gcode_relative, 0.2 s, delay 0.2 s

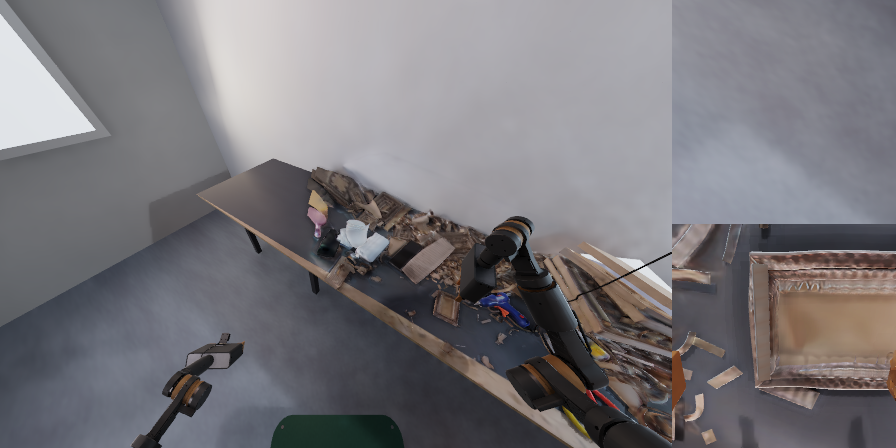R 519 -393 71, -1 1 -100, -88 48 1, 56. L 444 419 -226, 53 1 -85, 2 -100 0, 72. Base. Camera 228 0 640, 73 0 -69, 0 -100 0

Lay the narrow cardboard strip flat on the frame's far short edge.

M2
